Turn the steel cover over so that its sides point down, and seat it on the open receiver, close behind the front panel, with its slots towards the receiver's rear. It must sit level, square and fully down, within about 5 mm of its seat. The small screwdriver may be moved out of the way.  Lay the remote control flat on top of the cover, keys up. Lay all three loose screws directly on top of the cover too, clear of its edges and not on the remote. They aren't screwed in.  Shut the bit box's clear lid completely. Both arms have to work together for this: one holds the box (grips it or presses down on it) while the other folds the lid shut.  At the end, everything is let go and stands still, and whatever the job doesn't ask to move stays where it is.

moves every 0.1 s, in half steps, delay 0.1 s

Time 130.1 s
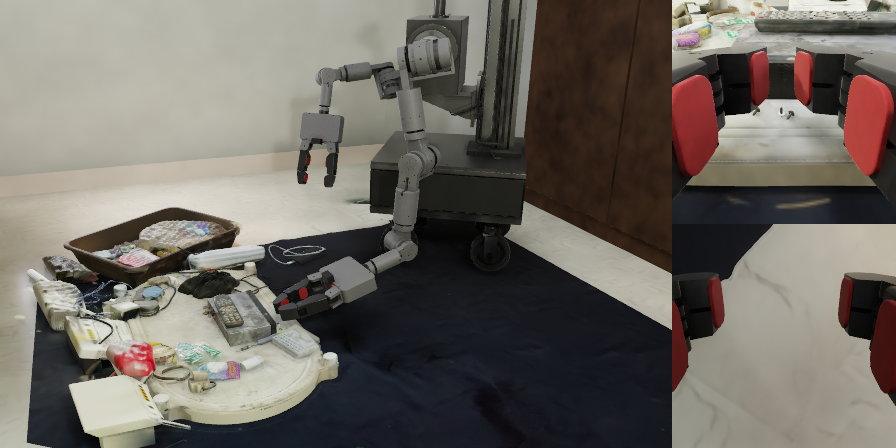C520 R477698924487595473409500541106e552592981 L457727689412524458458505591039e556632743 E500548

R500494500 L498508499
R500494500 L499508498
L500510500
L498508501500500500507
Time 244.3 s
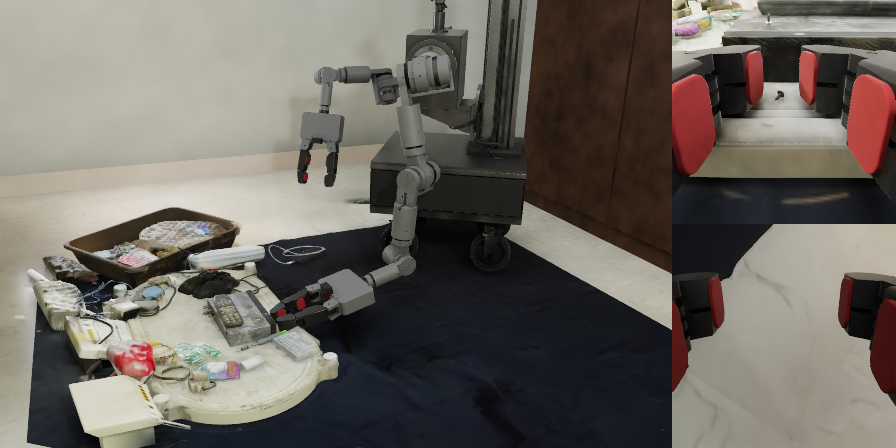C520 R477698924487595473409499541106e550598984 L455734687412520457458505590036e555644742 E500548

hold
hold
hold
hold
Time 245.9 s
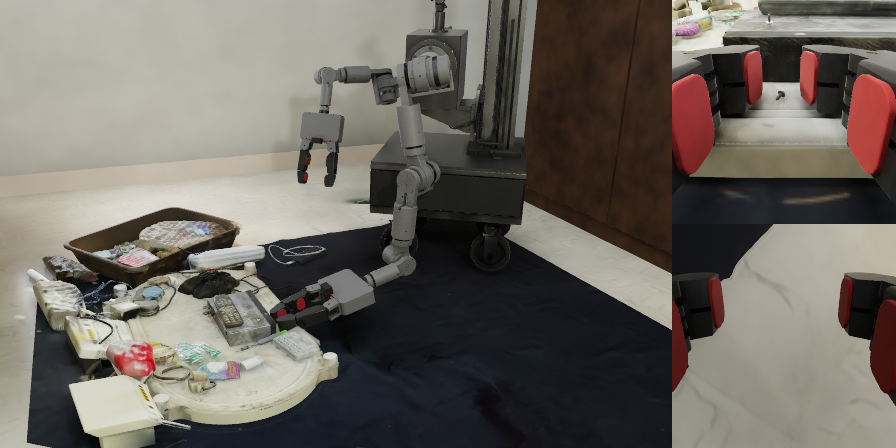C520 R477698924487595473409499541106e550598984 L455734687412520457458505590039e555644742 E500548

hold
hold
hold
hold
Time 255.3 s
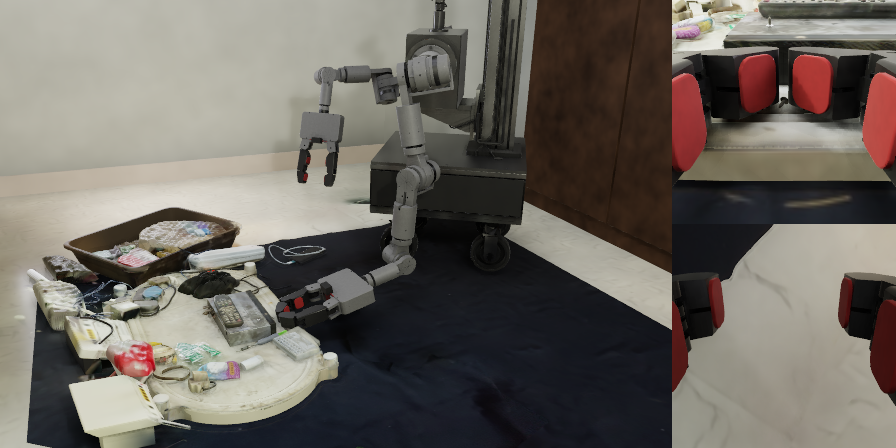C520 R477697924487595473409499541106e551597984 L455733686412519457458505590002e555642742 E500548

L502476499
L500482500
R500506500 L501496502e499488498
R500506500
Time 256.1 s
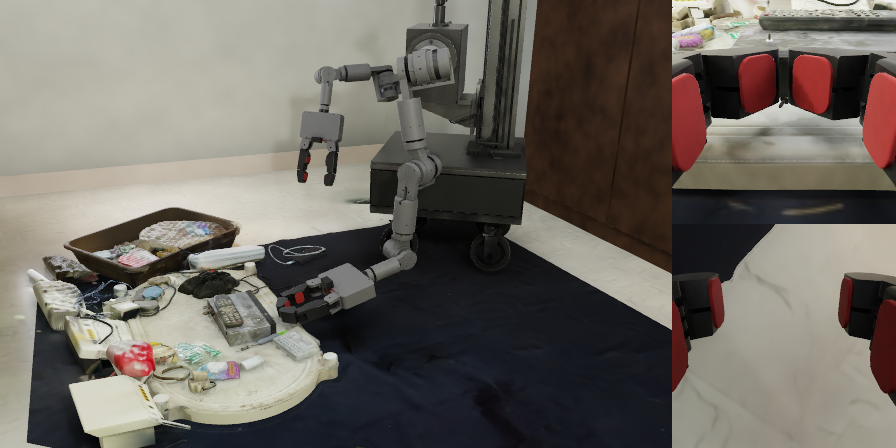C520 R477697923487595472409500541106e551595984 L456730687412520457458505590002e556638742 E500548

hold
hold
L500488500
L500476500
L498470499
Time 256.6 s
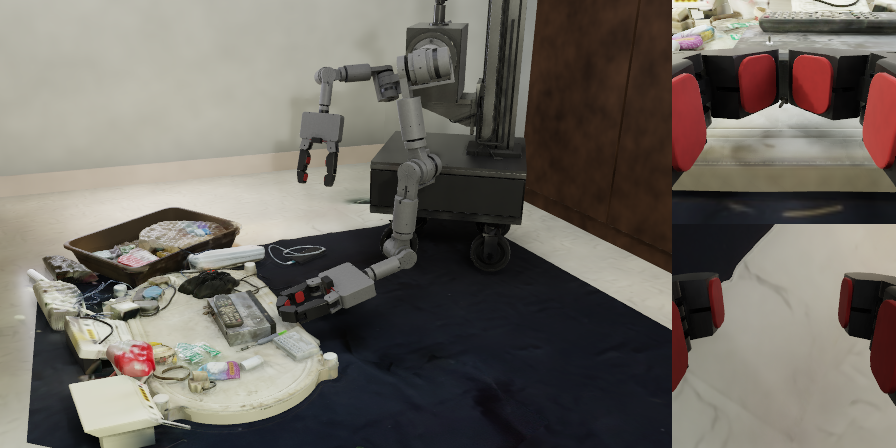C520 R477697923487595472409500541106e551594983 L456728687412520457458505590002e556637742 E500548

L498480499
L496482501
R500508500 L492476502
R500506500 L494478500
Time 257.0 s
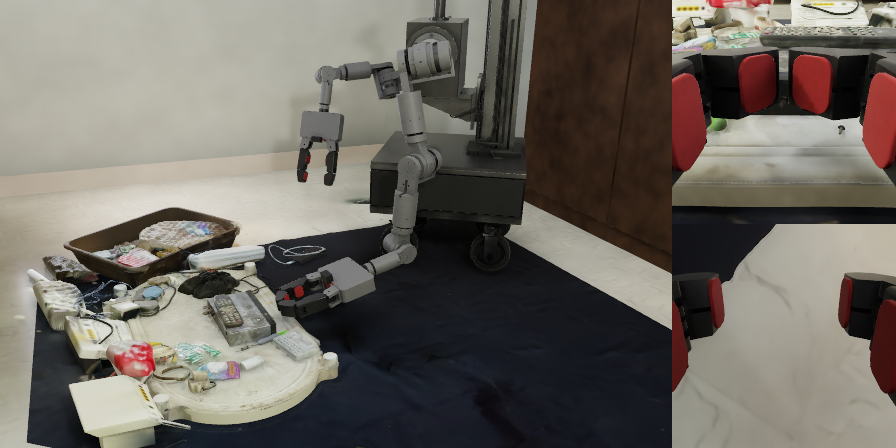C520 R477696923487595472409500541106e552591983 L455723687412520457458506590002e556633742 E500548

R501506502 L486486502
R501508502 L476492504
R500508500 L474494503
R500506500 L474496503e517494477
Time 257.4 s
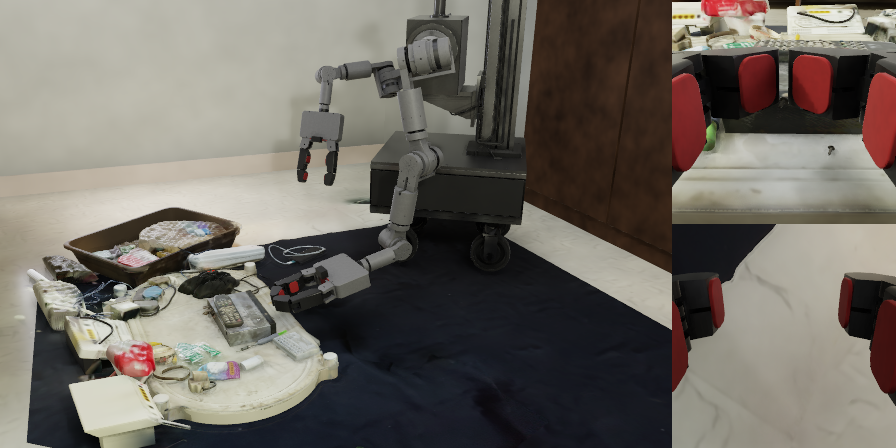C520 R477696923487595472409500541106e552590982 L450721688412519458458505590002e556631740 E500548

R500504500 L476500502
L474500503
L474500505
L476500504
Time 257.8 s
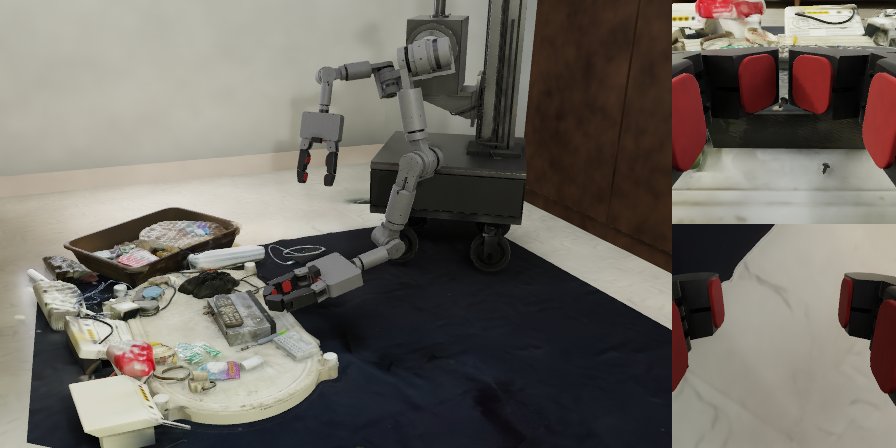C520 R477697923487595472409500541106e552591982 L445721688412520457457506590002e555630739 E500548

L474500505
L474500505
L476498504
L482498503
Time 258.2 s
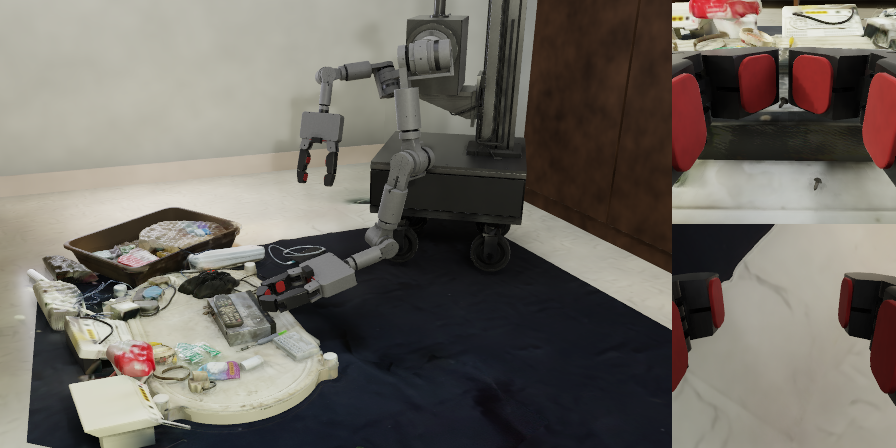C520 R477697923487595472409500541106e552591982 L440721688412520457457506590002e549630742 E500548

L486500502
L484500502
L484502502
L486502502
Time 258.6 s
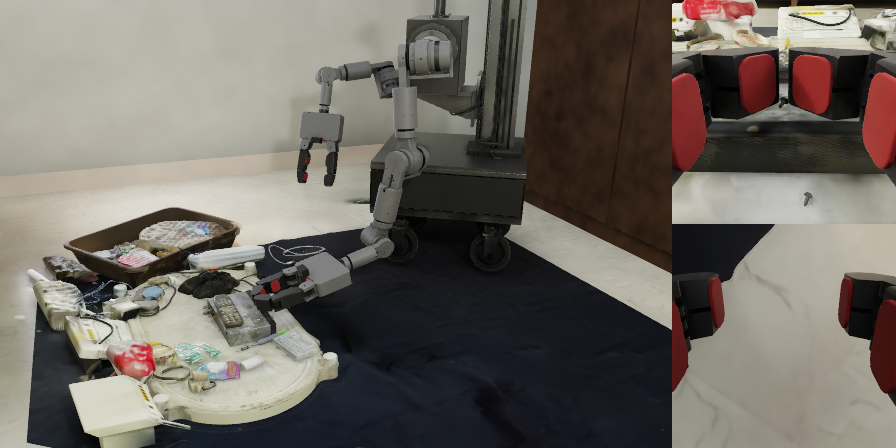C520 R477697923487595472409500541106e552591982 L437721689412520457458506590002e546630743 E500548

L488502501e494502500
L490502503
L492502500
L490500501
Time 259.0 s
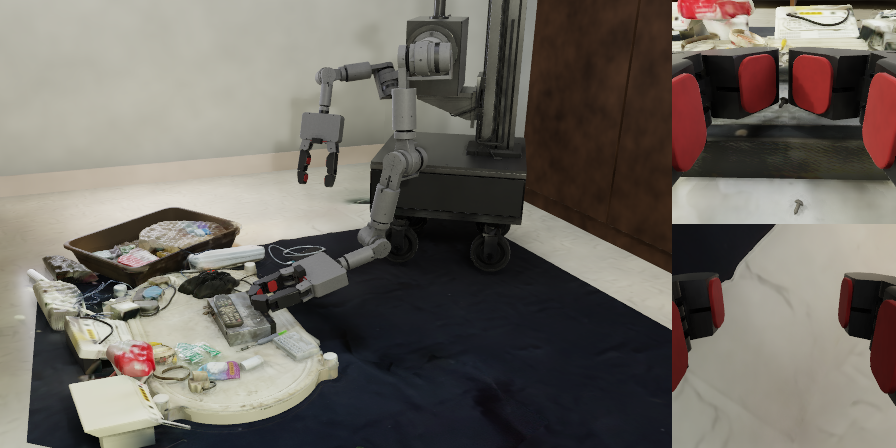C520 R477698923487595472409500541106e552591982 L435721690412520457458505590002e544631744 E500548

L492502500
L494504500
L496504499
L494504500
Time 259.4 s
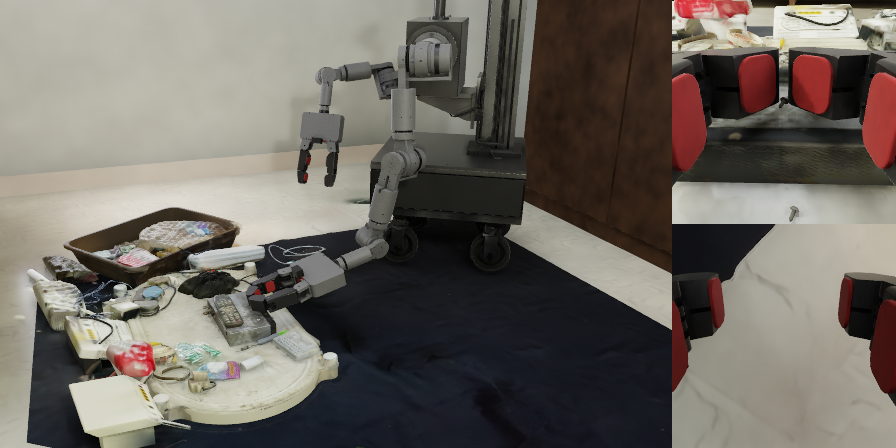C520 R477698923487595473409500541106e552592982 L434722690412520457458505590002e543631744 E500548

L493504498
L493504498
L493504498
L496504499
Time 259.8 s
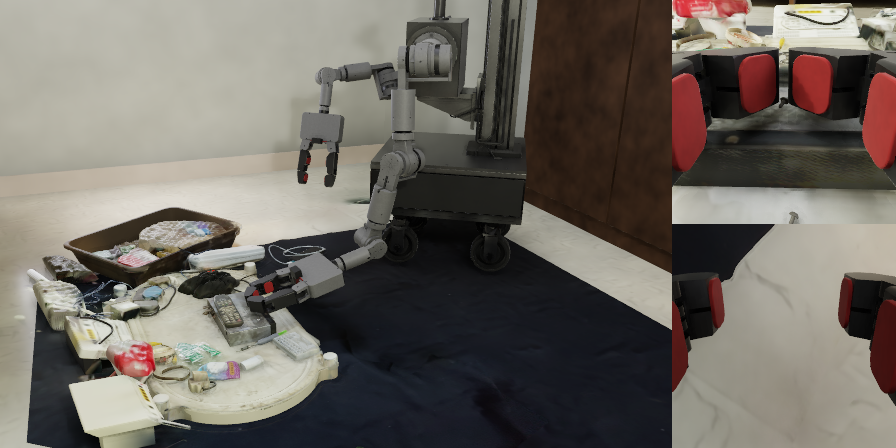C520 R477697923487595473409500541106e552592982 L432722689412520457458505590002e542632744 E500548

L496506499
L495504497
L495504497
L498504499
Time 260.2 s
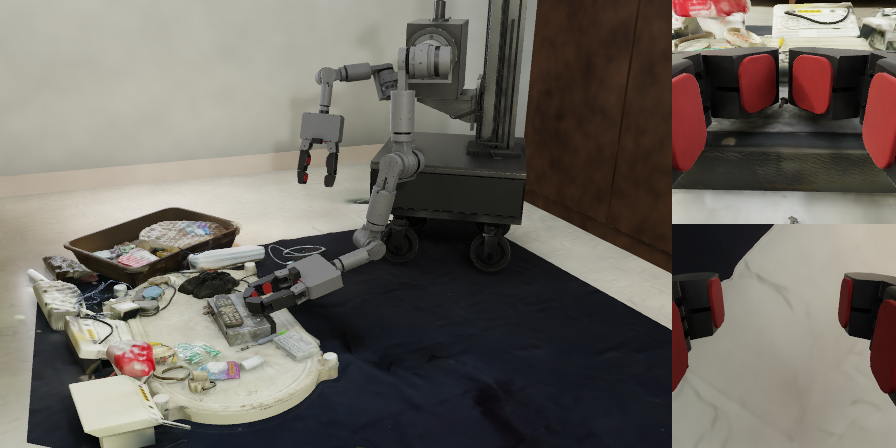C520 R477698923487595473409500541106e552593982 L431723689412521457458505590002e542633743 E500548

hold
hold
hold
hold
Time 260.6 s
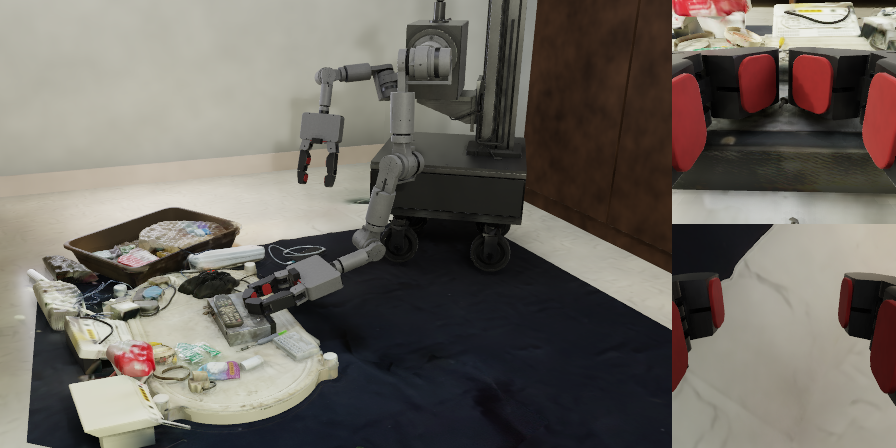C520 R477698923487595473409500541106e551593983 L431723689412520457457505590002e542633743 E500548

L500500500500500500538
L500500500500500500538
L500498500500500500507
hold
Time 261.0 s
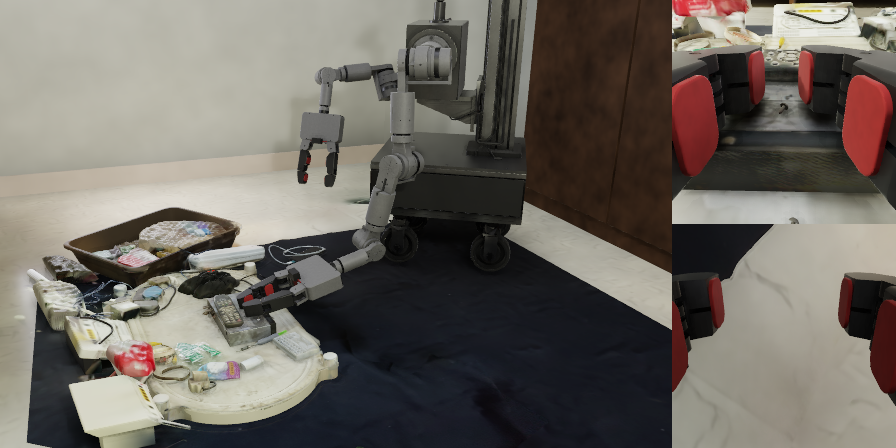C520 R477698923487595473409500541106e551593983 L431723689412520457457505590044e542633743 E500548

hold
L500500500
L505490503502500499508
L510482506e527490485
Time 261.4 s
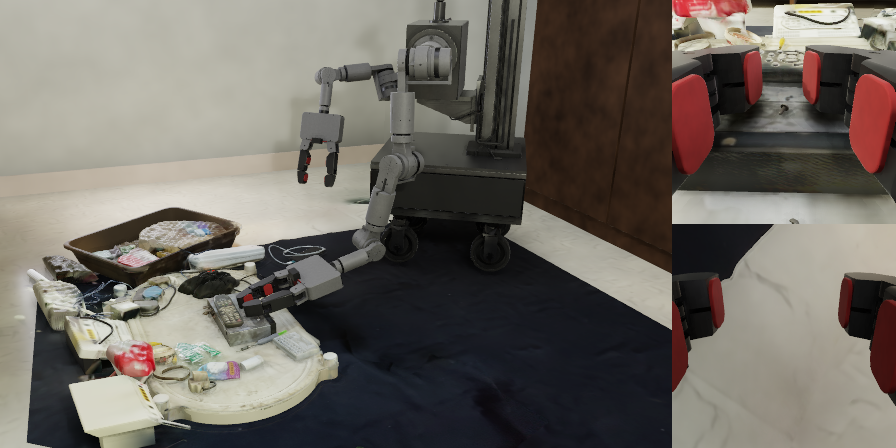C520 R477697924487595473409499541106e551593983 L432723688412520457457505590044e545633742 E500548

L517484510500500500540e581498446
L528494511499502498540e569502462
R500504500 L528496511500500500534
R501504502 L516498504500500500528
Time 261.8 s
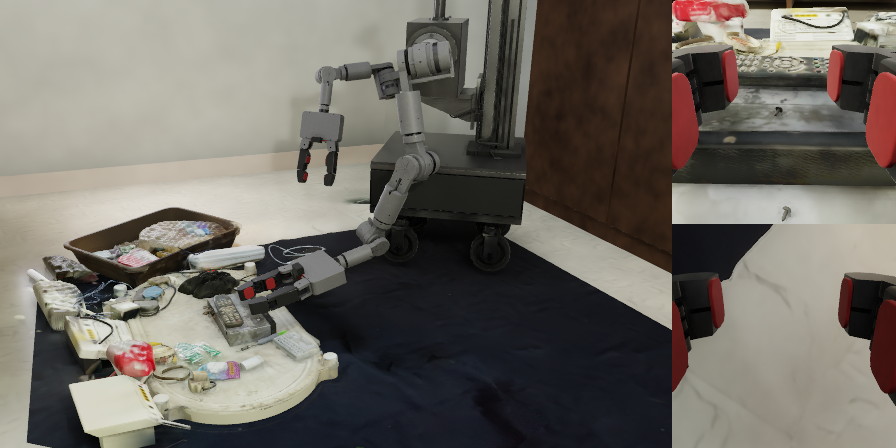C520 R477697924487595473409499541106e552592983 L436720691411520458458505591099e554632736 E500548

L516498506500500500507e526500489
L522498513
L526498514
L519498510
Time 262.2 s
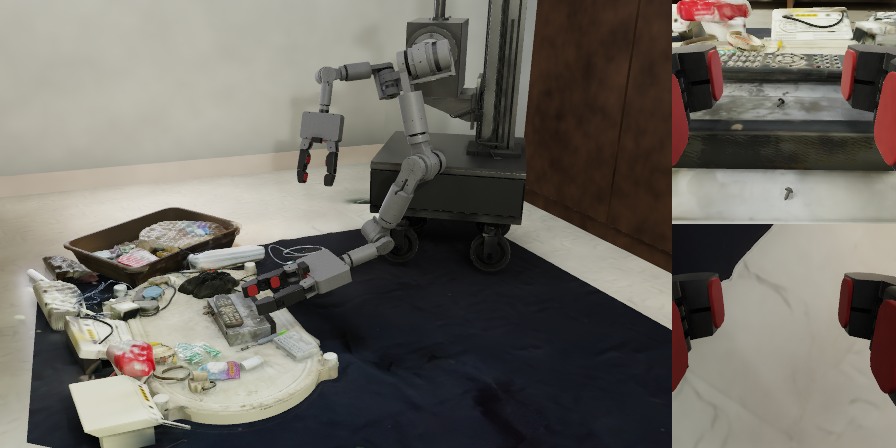C520 R477697924487595473409499541106e552592983 L439719693411520458458505591106e559632735 E500548

L519498508
L523500510
L524500514
L517498510
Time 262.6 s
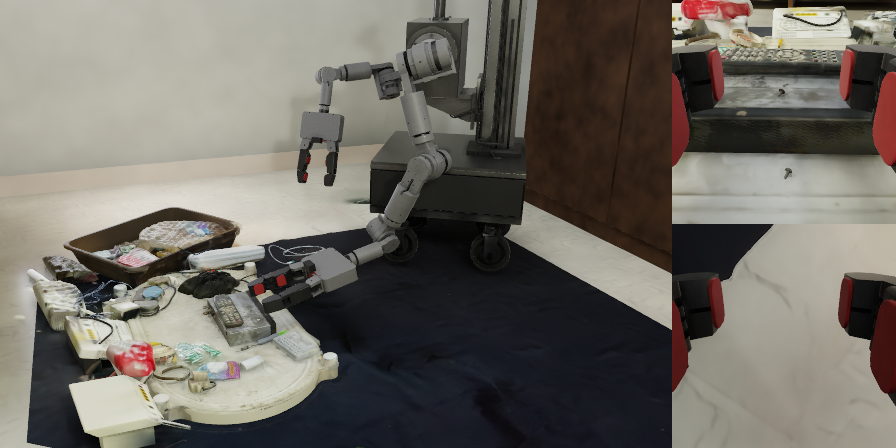C520 R477697924487595473409499541106e552592983 L444719695412520458458505590106e563632735 E500548

L517502508
L520504511
L520504513
L512502507
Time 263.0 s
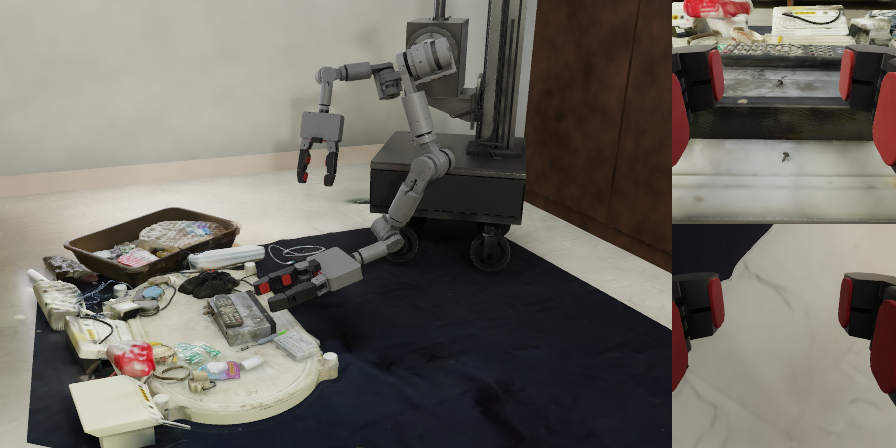C520 R477697924487595473409499541106e552592983 L447720698412520458458505591106e565632736 E500548

L509504504
L512506507
L513506509
L510506508
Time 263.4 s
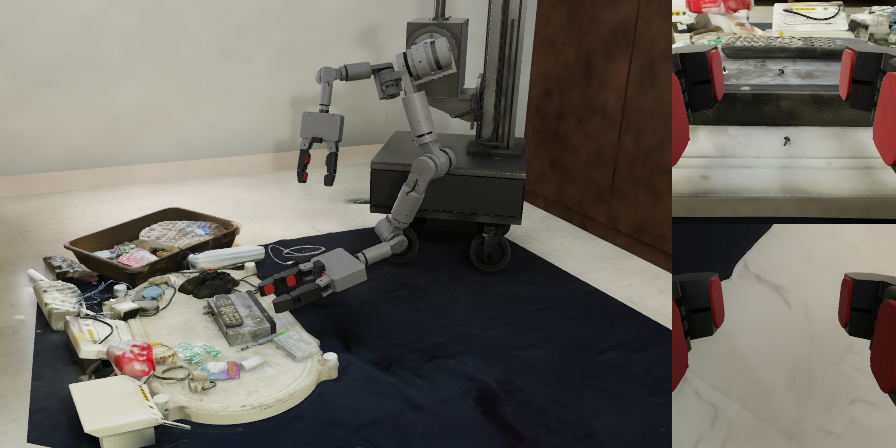C520 R477697924487595473409499541106e552592983 L450721699412520458458505590106e565633738 E500548

L507508504
L505510503
L501508502
L501508502e490504509
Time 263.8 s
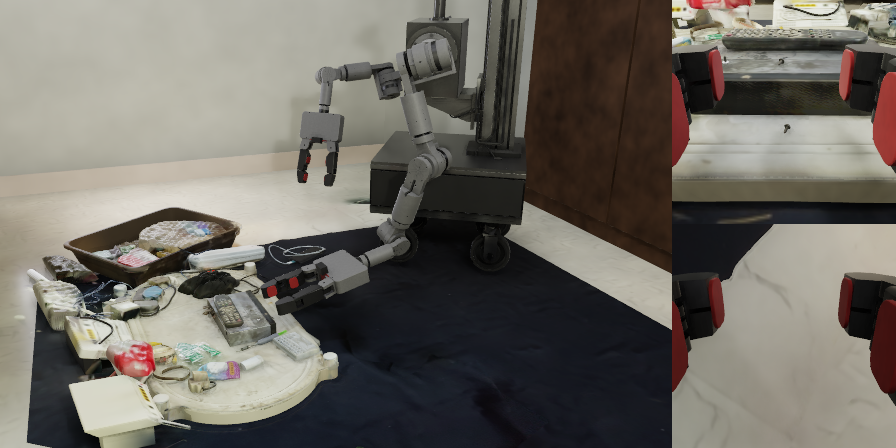C520 R477697924487595473409499541106e552592983 L452724699412520458458505590106e562634741 E500548

L501506502e490504509
L501506504e489504507
L501506502e489504507
L499506502e489502507
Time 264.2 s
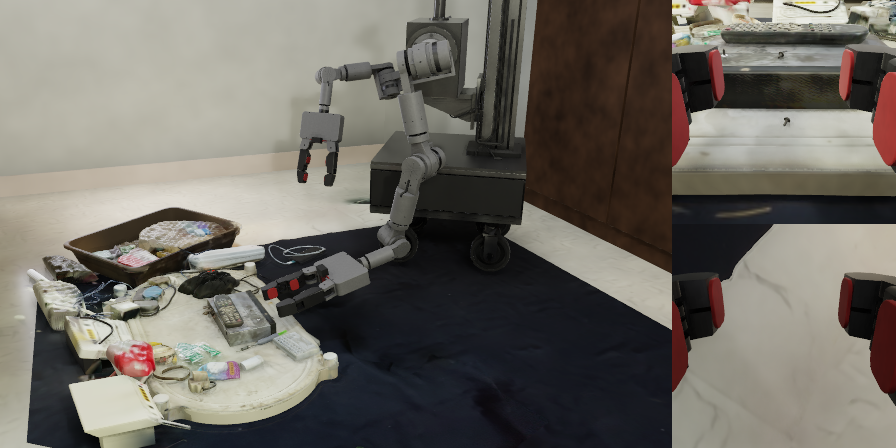C520 R477697924487595473409499541106e552592983 L452726700412520458458505591106e558634745 E500548

L499504502e489502507
L498504501e491502504
L498506501e491502504
L500506500e500512500
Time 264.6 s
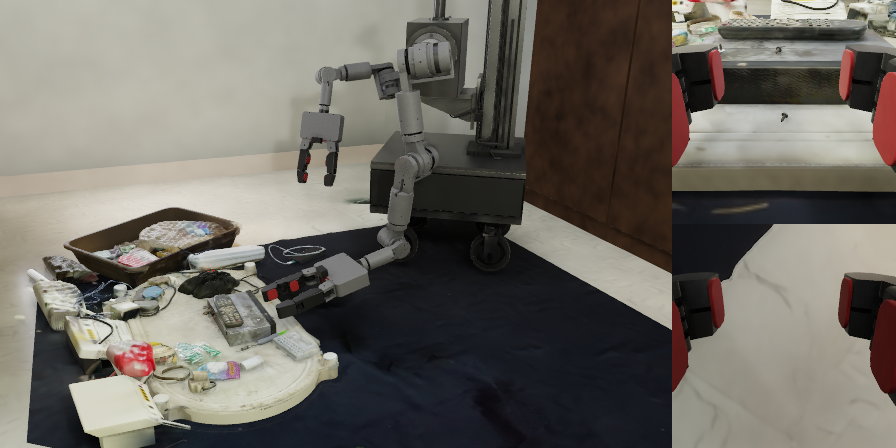C520 R477697924487595473409500541106e552592983 L452726700412520458458505591106e554635748 E500548

L502510499
L500508500
L498506501
L500508500
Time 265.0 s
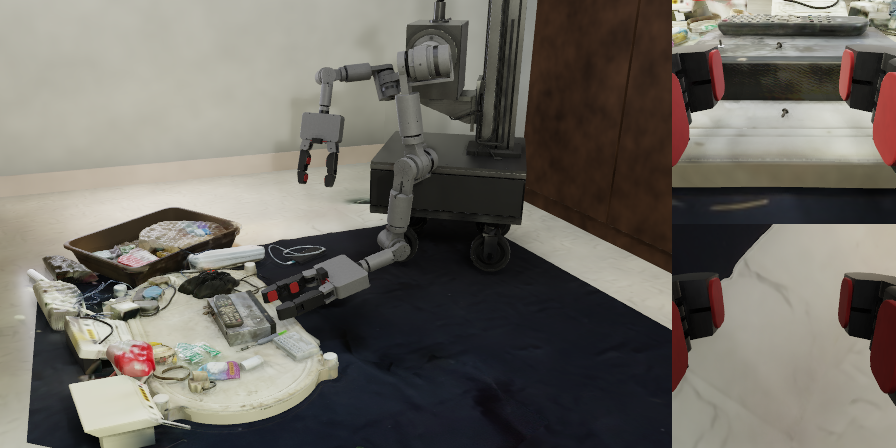C520 R477698924487595473409500541106e552593983 L452728700412520458458505591106e553636749 E500548

L500504500
hold
hold
hold
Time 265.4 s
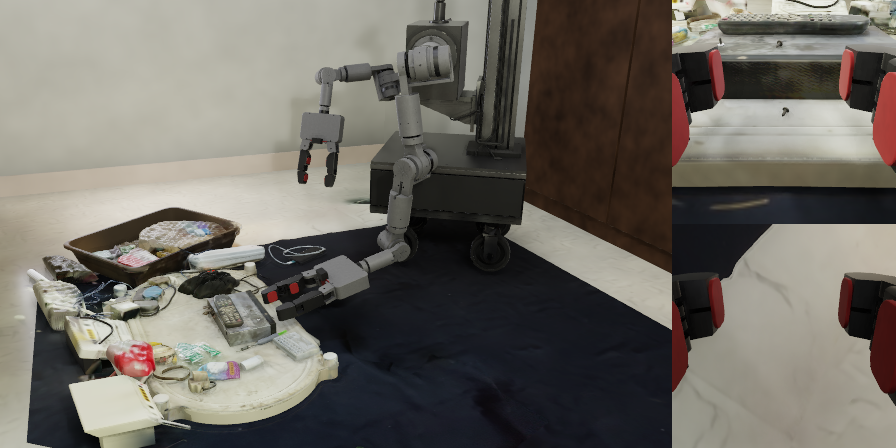C520 R477698924487595473409499541106e552594983 L452728700412520458458505591106e553637749 E500548

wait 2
L496506499500500500460
L494510500500500500460
L494508500500500500476
L496508499500500500482
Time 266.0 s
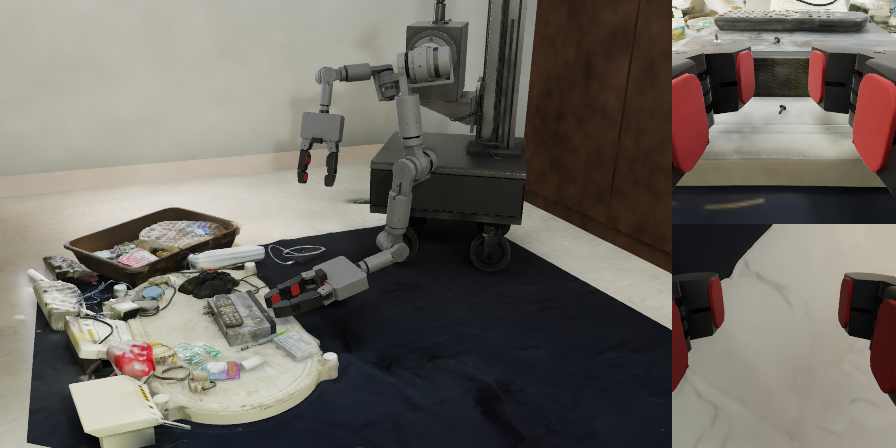C520 R477698924487595473409499541106e551594983 L451730700412520458458505591019e552638749 E500548

L495508497500500500515
L493508498
L496506499
L498506499500500500508
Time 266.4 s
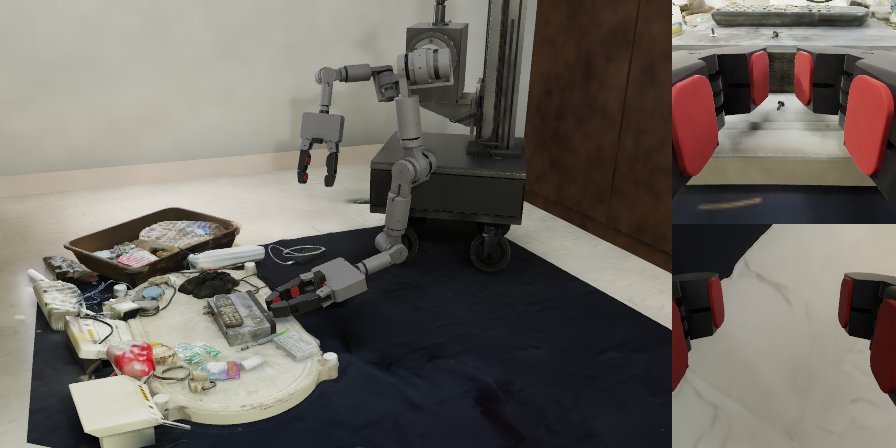C520 R477698924487595473409499541106e551595983 L450731700412521458458505591044e552639749 E500548

L498506499
L498506499
L498506499
L498508499499500502507
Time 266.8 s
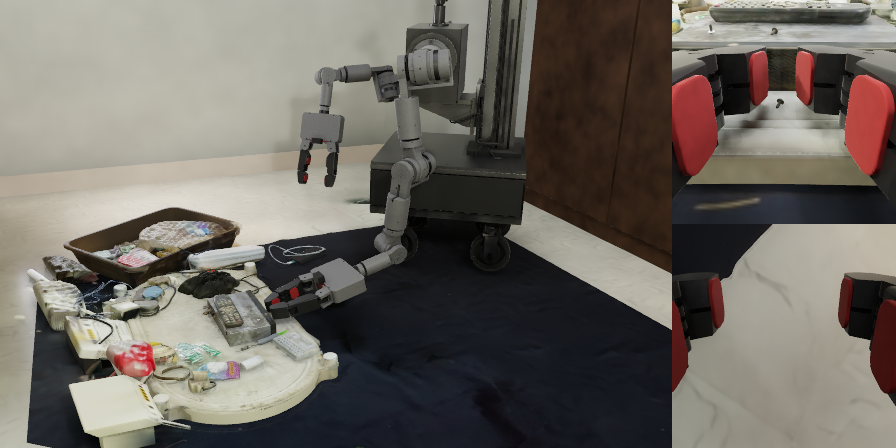C520 R477698924487595473409499541106e551595984 L449732700412521458458505591045e551640749 E500548

L499508498
L500510500e500510500
L498506501500500500506
R499496498 L500506500500500500506
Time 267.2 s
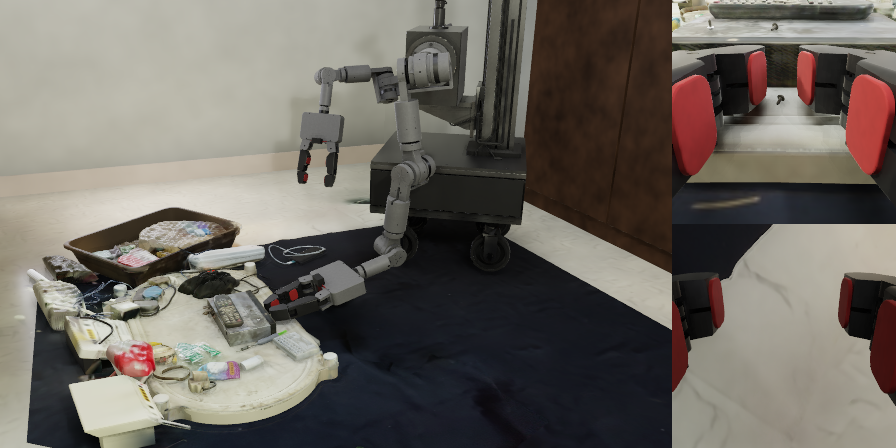C520 R477698924487595473409499541106e551597984 L449733700412521458458505591045e551641749 E500548

R500496500 L500508500
L499506498
L500506500500500500506
L500506500
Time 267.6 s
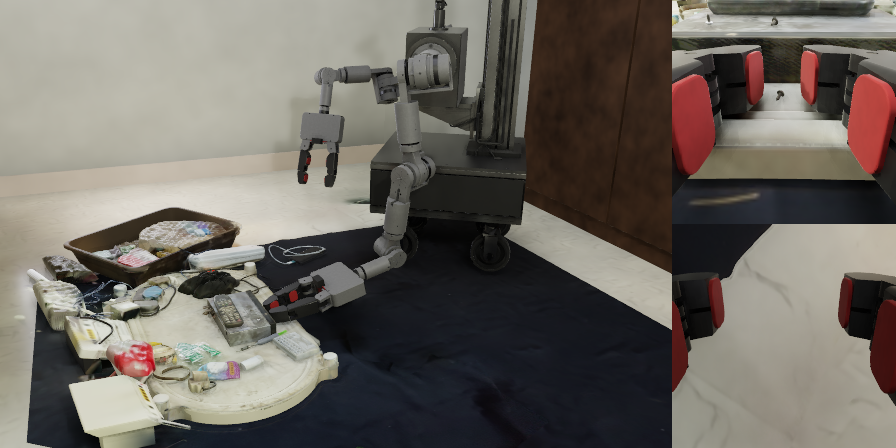C520 R477698924487595473409499541106e551597984 L449734699412520458458505591043e551642749 E500548

L500504500
hold
hold
hold
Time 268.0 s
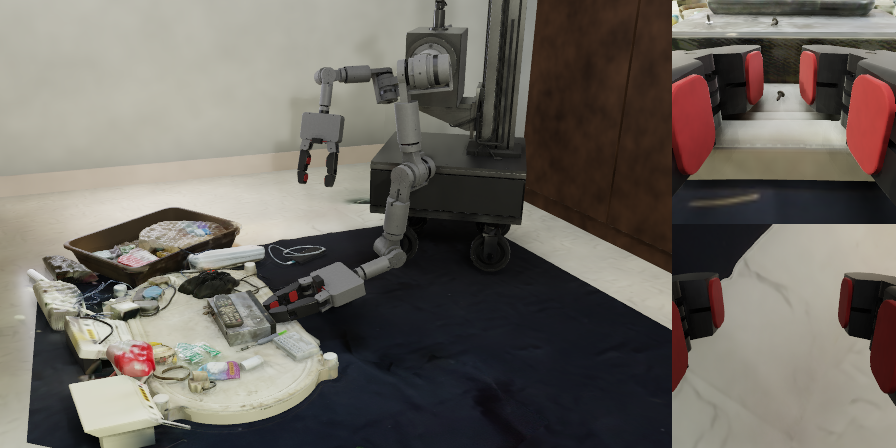C520 R477698924487595473409499541106e551597984 L449734699412521458458505591040e551642749 E500548

hold
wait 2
L500498500
L500496500
hold
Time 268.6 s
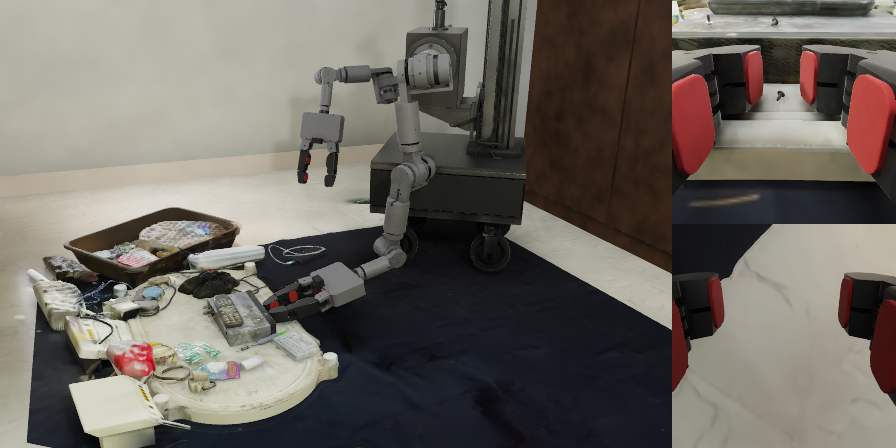C520 R477698924487595473409499541106e551597984 L449734699412520458458505591043e551642749 E500548

L498500499
L498502499
L500504500
L500504500500500500506
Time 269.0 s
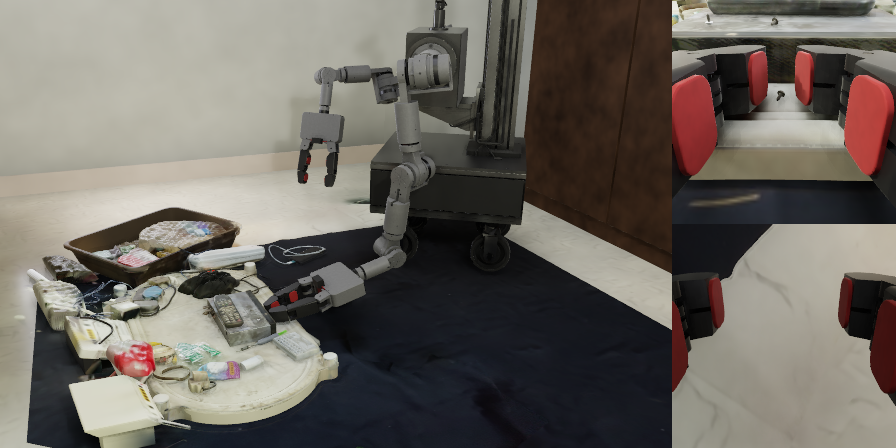C520 R477698924487595473409499541106e551597984 L449734699412521458458505591042e551642749 E500548

hold
hold
hold
hold
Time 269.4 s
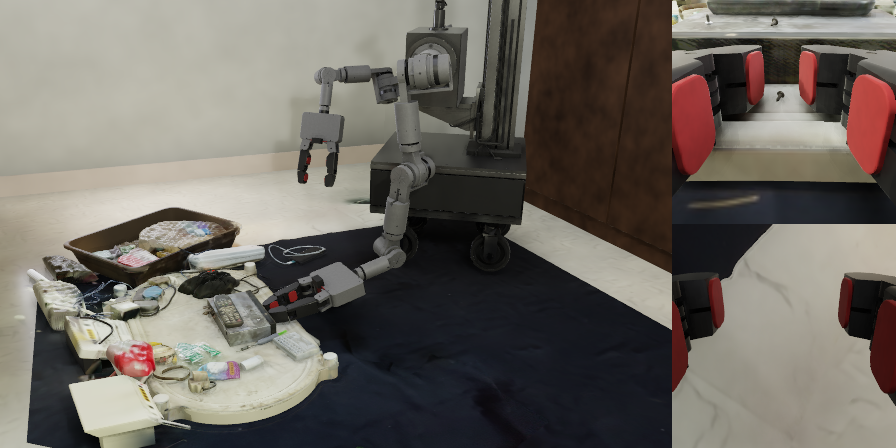C520 R477698924487595473409499541106e551597984 L448734699412521458458505591040e551642749 E500548

hold
hold
L499498498
L499496498
L500500500
L500504500
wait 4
L500502500500500500467
L500502500500500500467
L500500500 B500500500
L500500500
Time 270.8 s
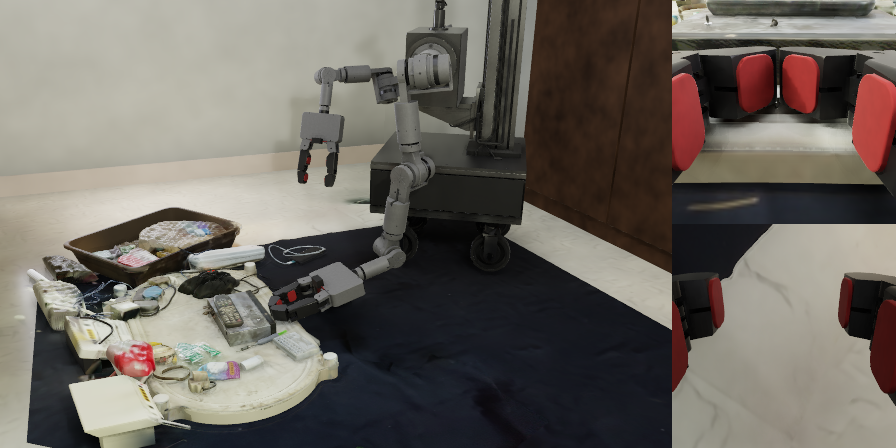C520 R477698924487595473409499541106e551597984 L448734699412521458458505591002e551642748 E500548

hold
hold
hold
L500494500
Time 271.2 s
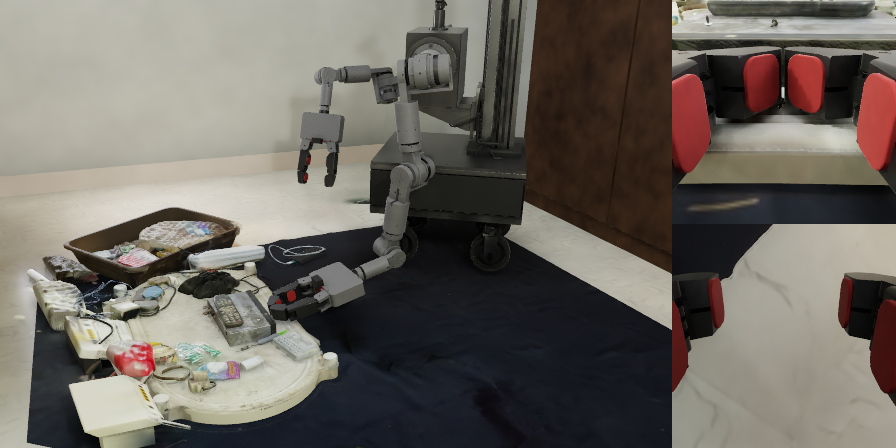C520 R477698924487595473409499541106e551597984 L448734699412520458458505591002e551642748 E500548

L500488500
L502486501499500502500
L505482503496500507500
L503490503497500505500
R499506498
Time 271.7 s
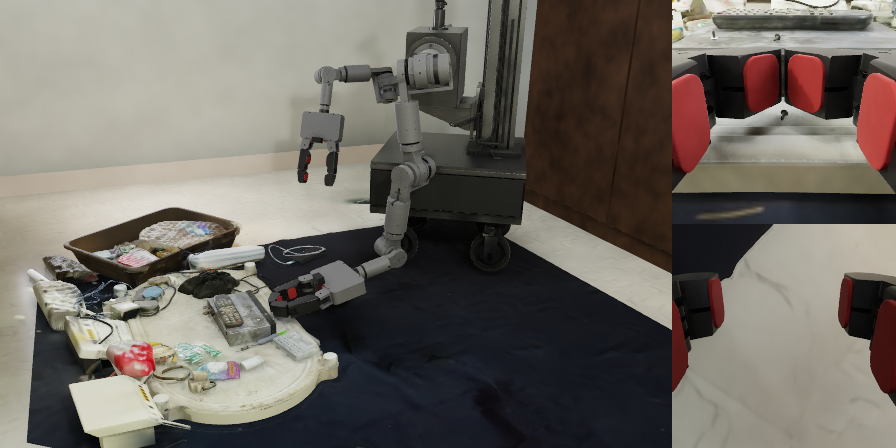C520 R477697924487595473409499541106e551597984 L449732699411518458458505591002e552642749 E500548

hold
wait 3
L505506505
L510512508
L507510504
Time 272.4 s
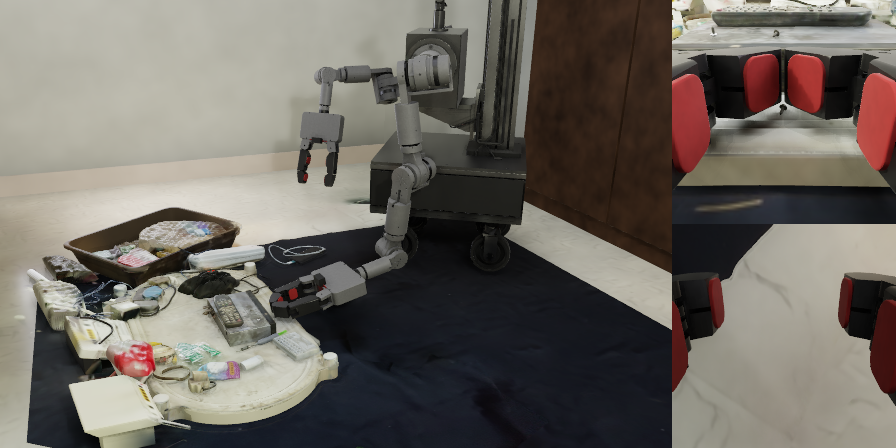C520 R477697924487595473409499541106e551597984 L450732700411518458458505591002e552643749 E500548

L504508501
L502510499
L500510500e500512500
L500510500
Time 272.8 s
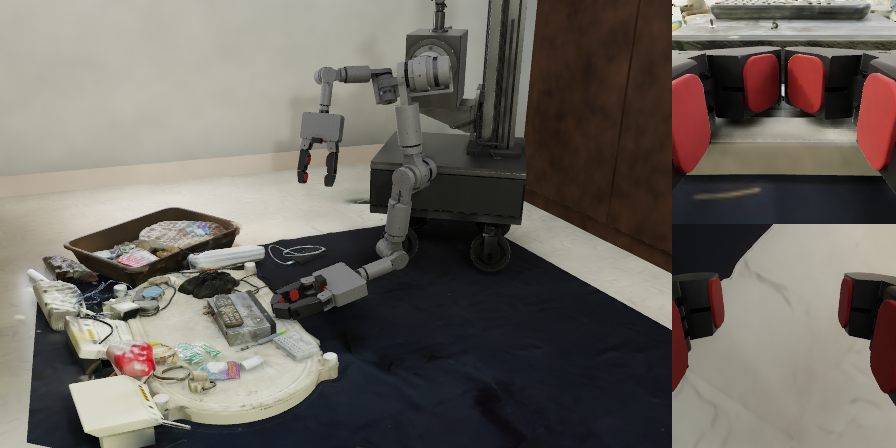C520 R477698924487595473409499541106e550598984 L450734700411518458458505591002e552644749 E500548

L496504499
L493502496
L493502496
L493502496
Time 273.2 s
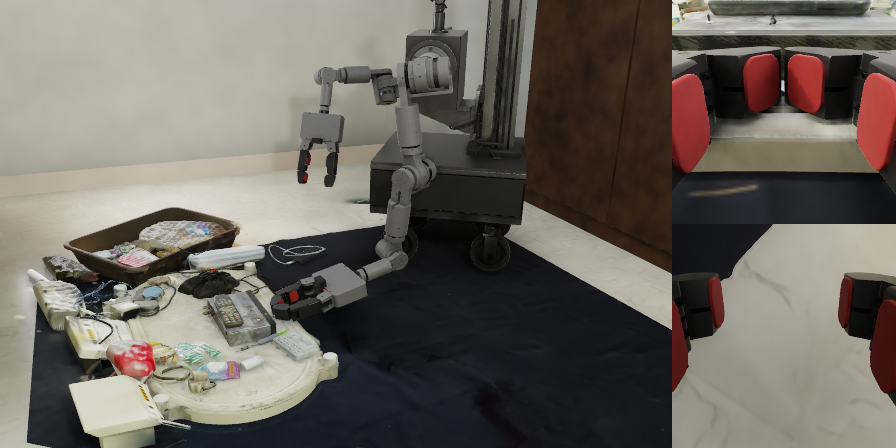C520 R477698924487595473409499541106e550598984 L450734700411519458458505591002e552645749 E500548

L493502496
L495502495
L500498500
L504496501
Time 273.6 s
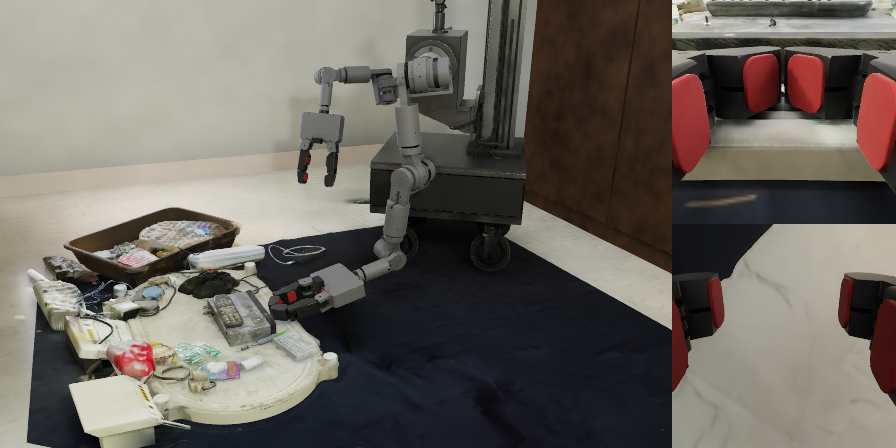C520 R477698924487595473409499541106e550598984 L448734700411519458458505591002e551645749 E500548

L504492501501500502538
L504490501501500502538
L502498501500500500507
L498502501
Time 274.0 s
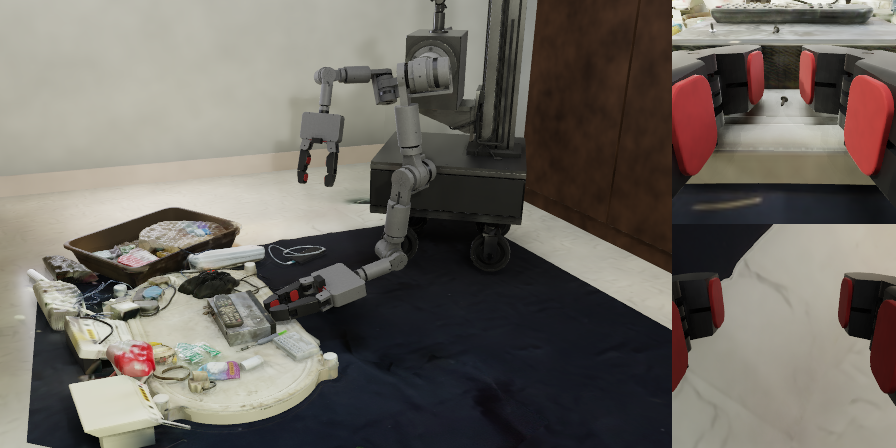C520 R477697924487595473409499541106e550598984 L449733699411517458458505591045e552645749 E500548

L499506498
L499508498
L500504500500500500508
L500504500
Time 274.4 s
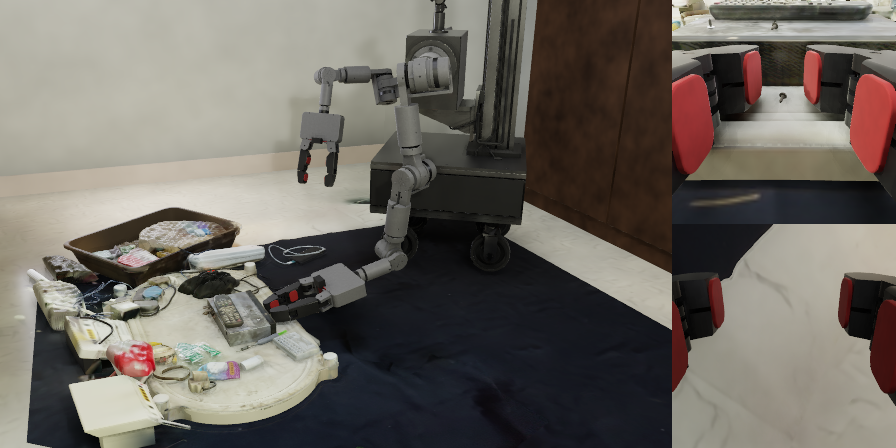C520 R477697924487595473409499541106e550598984 L449734700411518458458505591044e552645749 E500548

L499506498
L499506498500500500505
L500506500498500501507
L500504500
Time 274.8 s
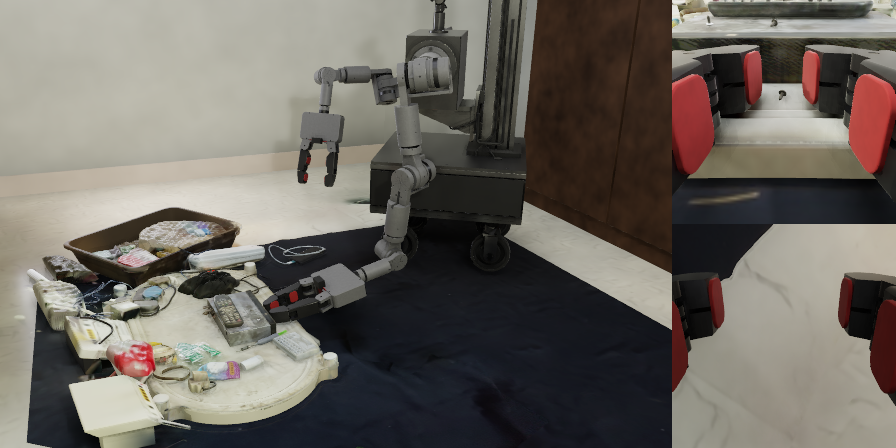C520 R477697924487595473409499541106e550598984 L449734700411518458458505591041e552645749 E500548

L500504500
L500502500501500502505
hold
hold
